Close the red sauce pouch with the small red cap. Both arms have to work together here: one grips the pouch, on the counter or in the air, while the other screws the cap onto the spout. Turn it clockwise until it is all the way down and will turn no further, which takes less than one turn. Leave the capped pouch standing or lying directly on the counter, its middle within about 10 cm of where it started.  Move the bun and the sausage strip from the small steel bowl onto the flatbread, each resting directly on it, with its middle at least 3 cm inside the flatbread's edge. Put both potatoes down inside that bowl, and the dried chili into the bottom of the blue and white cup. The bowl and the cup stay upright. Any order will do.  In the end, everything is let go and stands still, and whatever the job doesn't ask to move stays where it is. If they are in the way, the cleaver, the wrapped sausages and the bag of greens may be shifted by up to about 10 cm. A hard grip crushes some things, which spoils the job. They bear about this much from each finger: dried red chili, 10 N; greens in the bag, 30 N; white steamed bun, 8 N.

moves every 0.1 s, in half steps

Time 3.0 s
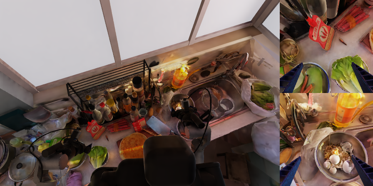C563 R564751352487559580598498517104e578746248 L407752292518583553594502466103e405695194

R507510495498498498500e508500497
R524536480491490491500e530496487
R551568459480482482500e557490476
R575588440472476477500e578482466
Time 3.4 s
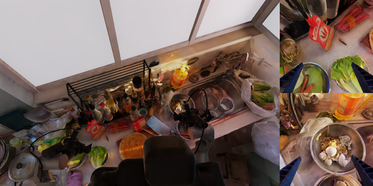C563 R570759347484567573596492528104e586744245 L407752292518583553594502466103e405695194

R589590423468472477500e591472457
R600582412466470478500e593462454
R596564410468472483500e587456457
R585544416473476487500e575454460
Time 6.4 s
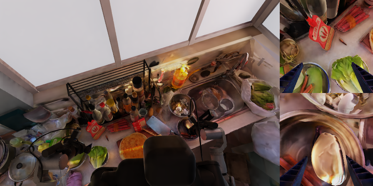C563 R592793328482587545583489555077e603737234 L407752292518583553594502466103e405695194

R500500502500502500479
R500500502500502500479
R498500500500500502488
hold
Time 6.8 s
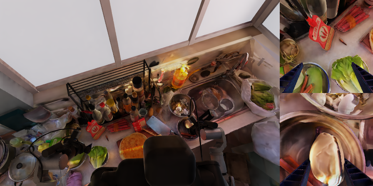C563 R591793328482587545583489554058e603737235 L407752292518583553594502466103e405695194

hold
hold
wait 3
R500470500
R500438500
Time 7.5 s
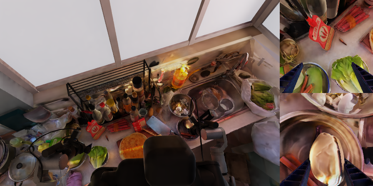C563 R592790327482588544584490554058e604736235 L407752292518583553594502466103e405695194

R499418506
R499418506
R499450506
R497482506
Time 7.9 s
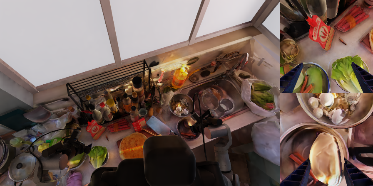C563 R592778328482587545584489554058e608734238 L407752292518583553594502466103e405695194

hold
hold
R471494487500490500500
R444488476500482500500
R431488469500476500500
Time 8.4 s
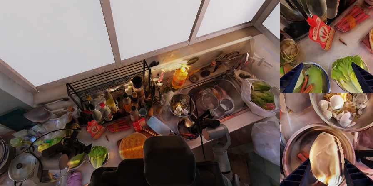C563 R587776326480587544580489559058e607734238 L407752292518583553594502466103e405695194

R429490468500476500500e517488492
R431490469500476500500e523484494
R433492467500476500500
R433494467500476500500
